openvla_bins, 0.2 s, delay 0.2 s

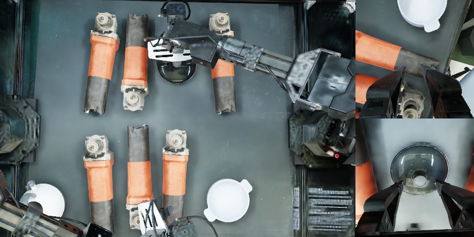R -5 -166 812, -4 4 100, 100 -6 4, 55. L -14 253 723, 44 -11 89, 30 95 -3, 25. Camera 852, 3 -5 -100

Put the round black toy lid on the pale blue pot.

128 128 128 128 128 128 227 128 128 128 128 128 128 100
